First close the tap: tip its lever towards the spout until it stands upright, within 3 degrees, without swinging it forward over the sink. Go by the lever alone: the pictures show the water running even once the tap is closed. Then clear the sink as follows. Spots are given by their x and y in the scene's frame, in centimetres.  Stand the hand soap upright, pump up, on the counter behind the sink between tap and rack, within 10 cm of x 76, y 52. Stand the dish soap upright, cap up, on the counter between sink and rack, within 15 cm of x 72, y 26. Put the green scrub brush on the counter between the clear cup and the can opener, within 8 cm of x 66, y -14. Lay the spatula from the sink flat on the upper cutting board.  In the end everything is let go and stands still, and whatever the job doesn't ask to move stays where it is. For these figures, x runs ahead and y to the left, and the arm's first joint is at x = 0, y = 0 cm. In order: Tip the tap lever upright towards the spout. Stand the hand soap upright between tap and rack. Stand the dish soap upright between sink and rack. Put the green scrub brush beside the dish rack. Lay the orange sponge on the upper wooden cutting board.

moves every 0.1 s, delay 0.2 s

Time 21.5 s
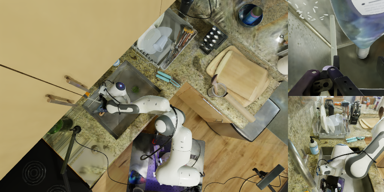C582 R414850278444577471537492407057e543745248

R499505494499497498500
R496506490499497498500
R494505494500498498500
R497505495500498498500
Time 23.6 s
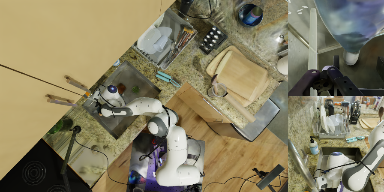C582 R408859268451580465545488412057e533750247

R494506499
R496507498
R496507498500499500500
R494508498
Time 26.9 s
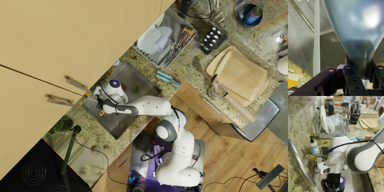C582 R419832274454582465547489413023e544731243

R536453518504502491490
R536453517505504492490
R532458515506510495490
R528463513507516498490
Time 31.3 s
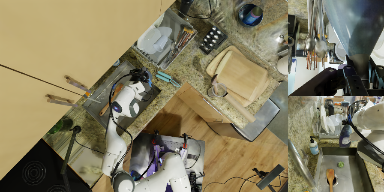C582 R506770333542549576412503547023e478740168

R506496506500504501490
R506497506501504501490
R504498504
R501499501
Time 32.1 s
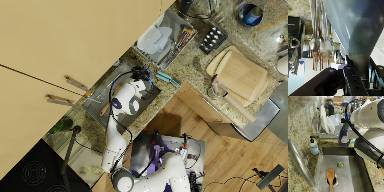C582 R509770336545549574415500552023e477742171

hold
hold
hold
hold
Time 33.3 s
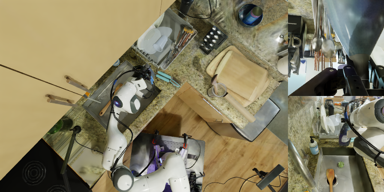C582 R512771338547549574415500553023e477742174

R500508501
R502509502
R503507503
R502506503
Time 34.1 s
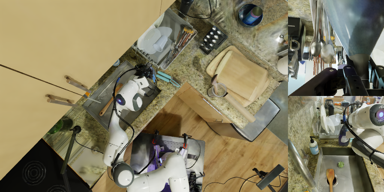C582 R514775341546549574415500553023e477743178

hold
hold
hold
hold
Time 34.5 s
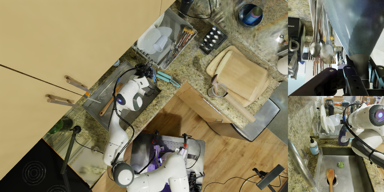C582 R514775342546549574415500553023e477743178

R500501499500500500532
R500501499500500500532
R500500500501500500532
R500501500500501500524
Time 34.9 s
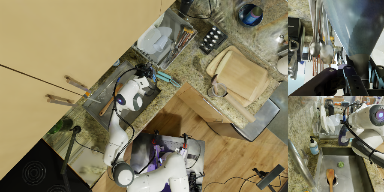C582 R514775342546549574415500552027e477743178

R494496489500501500515
R487489479500501500507
R482483471
R484484471
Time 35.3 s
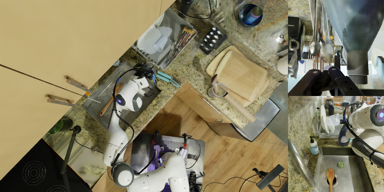C582 R513774340546548575415500553055e477743176

R486495476498501501500
R486506478495501502500
R486519481493501502506
R487525486493501503506
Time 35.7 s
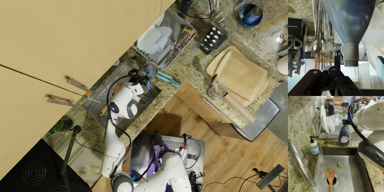C582 R505770329545551573415500553055e477742165

R490531491493501504507
R491533494492501504500
R490532495492501504506
R490532497492501504500
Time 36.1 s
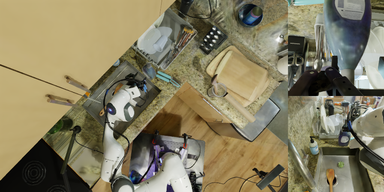C582 R500781323544560567415502553062e478741162

R491533497493501504506
R492534497493501504500
R492533497493501504500
R491533496493502504500
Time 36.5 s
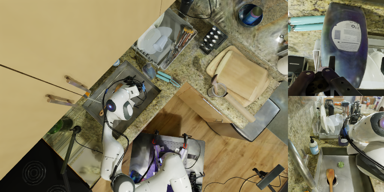C582 R497794320541569559416504554068e478739164

R491532497494502504505
R491533496494501504505
R492534497495501504505
R492533497495502504500
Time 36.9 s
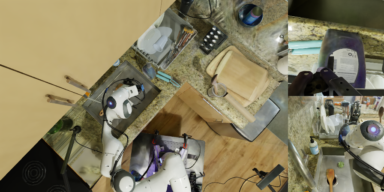C582 R493808318538577552417505555073e478738168

R491533497495502504500
R491534496495502504500
R491533496496502504500
R492533497496502504500
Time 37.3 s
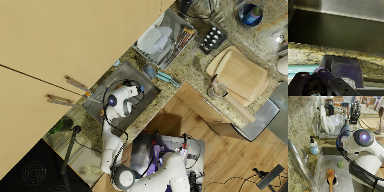C582 R490821316535582545418504557076e478739173

R492533497496502504500
R492533498496502504500
R491533498497503504500
R491533497497503504500
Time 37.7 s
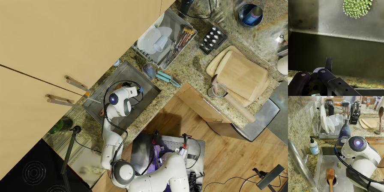C582 R487835314532587538419504559076e478741177

R495520499499501502500
R496517500499501502500
R496518498499502503500
R495523497498502503500
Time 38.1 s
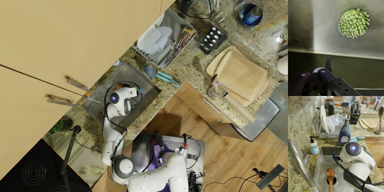C582 R484846313529589535421502561076e477744181

R498513501
R497509500499501501500
R496509499
R497512499499501502500
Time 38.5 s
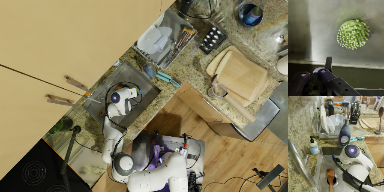C582 R483852312527591532422501562076e477746183

R499511500
R499509501
R498508500499501501500
R497508500
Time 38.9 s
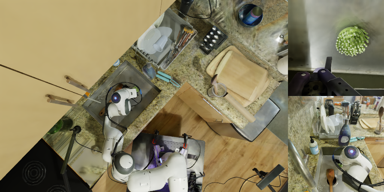C582 R482856311526592531422500563076e477747184

R499508500
R499505500
R500503500
hold
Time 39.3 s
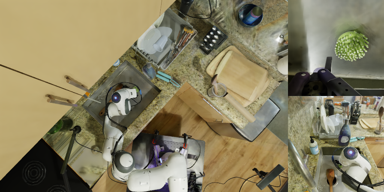C582 R481858311525592530423500563076e477748185

hold
R503512504
R505524506
R507530509
R505524508
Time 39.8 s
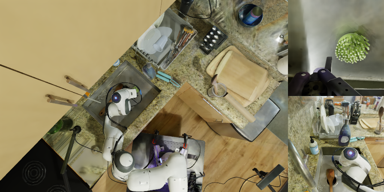C582 R482861311525592530423500564076e477749186

R502516505
R500508502
R501509503
R501509503
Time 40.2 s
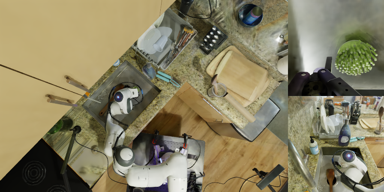C582 R484869313525592530423500564076e477755191

R502510503
R502509503
R501508502
R501508502
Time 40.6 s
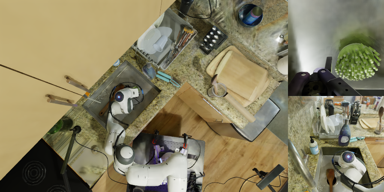C582 R485873314525592530423500564076e477757192

R502509503
R501506503
R500503502
hold
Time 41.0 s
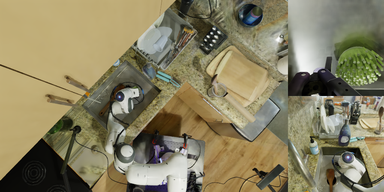C582 R486875315525592530423500564076e477759193

hold
hold
R500501500500500500460
R500501500500500500460
R500500500500500500460
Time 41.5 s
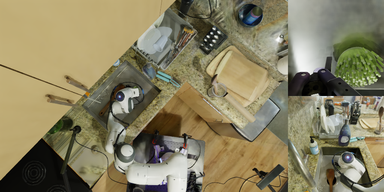C582 R486876315525592530423500564074e478759194

R500500500500500500460
R500500500500500500460
R500501500500500500460
R500501499500500500460
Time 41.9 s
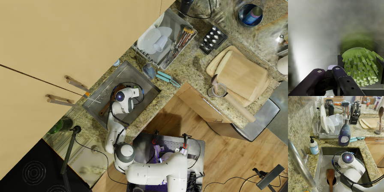C582 R485876315525592530423500564047e478759194

R503476497500501500460
R505452495
R514436490501502500490
R521440487501503500490
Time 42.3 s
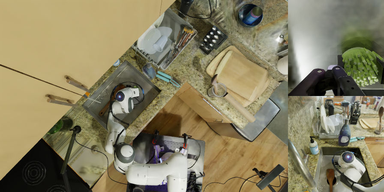C582 R486871316525592531423500564047e478757192

R534451488503503498490
R536455489503503498490
R536459489503504498490
R535464489503504499490
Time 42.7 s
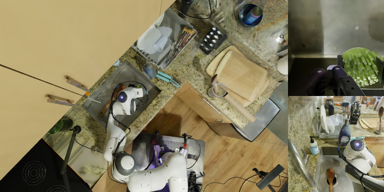C582 R496848312527591533426498567047e478742184

R532471491503503499490
R531474492503503499490
R530477494502503499490
R530478495502503499490
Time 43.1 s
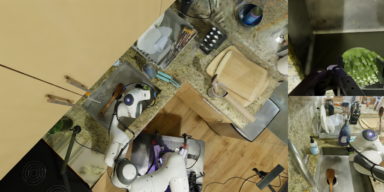C582 R510834310530589535429496571047e480734178

R530480496501503499490
R531480496501503499490
R532483498501504499490
R533485499500504499490
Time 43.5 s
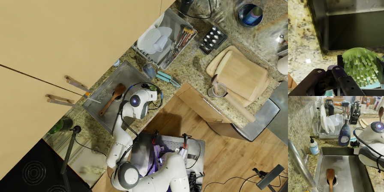C582 R522826309533587537433495574047e482730177

R533489502499503499490
R534491505499503500490
R535494507499504500490
R534496509498504499490
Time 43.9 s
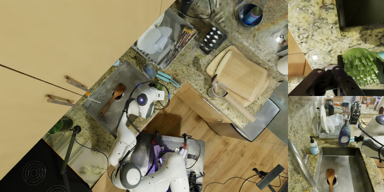C582 R536820310536586535437495577047e483728180

R532499511498504500490
R532500512498504501490
R534501512498504501490
R532501512498504501490
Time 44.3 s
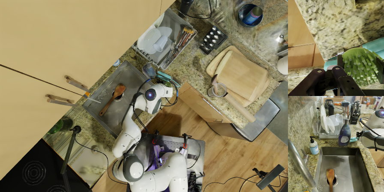C582 R550819314539587532441497581047e486726189

R531501513498504501490
R531500513498504501490
R532500514498504502490
R532501514498504502490
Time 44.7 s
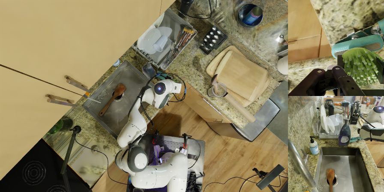C582 R564819319540588527446498584047e490727201

R532502514498504502490
R531502514498504502490
R531502514498504502490
R532504515498505502490
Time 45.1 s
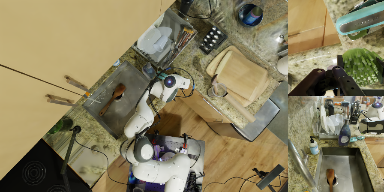C582 R578819325539589523452498588047e497727212

R532508515498505502490
R530511514498504502490
R517507508
R512510506499502500490
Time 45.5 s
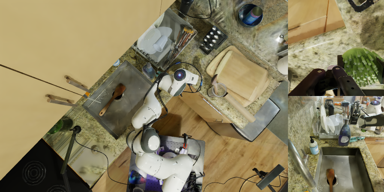C582 R591822331537591518458499591047e504730223

R509513505
R514517506499503500490
R511509505
R504505503
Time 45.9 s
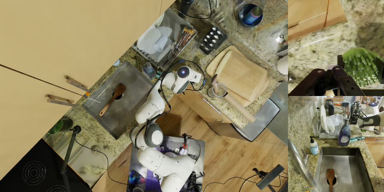C582 R596827334538591516460500592047e508733229

R499507501
R501511500
R504509501
R503506501
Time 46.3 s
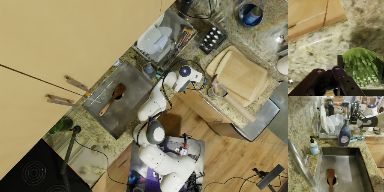C582 R598831335537592515461500592047e510736232

R502505501
R502506501
R503507501
R502503501
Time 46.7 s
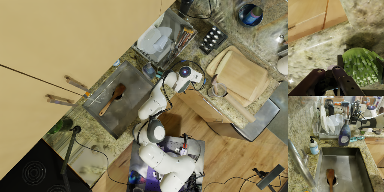C582 R599834335537592515461500592047e511738233

hold
hold
hold
hold
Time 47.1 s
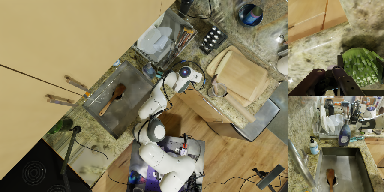C582 R600835336537591516461500592047e511739234

R500499500500501501528
R500499500500501501528
R500499500500500501528
R500499500500500500521
R491478496500500500513
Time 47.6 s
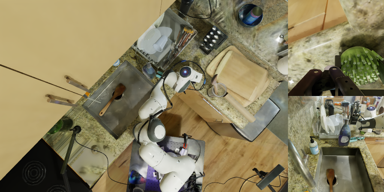C582 R600835336537592515462500592058e511738233

R483457492
R472452486
R471465482499499502500
R474485482
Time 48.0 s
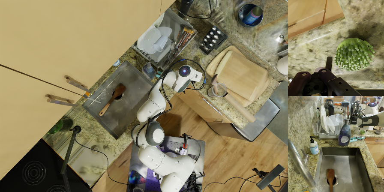C582 R595824335536592516461499592075e509734229

R473491482499498501500
R471495481498498502494
R471496480499498502494
R472498481499498502494
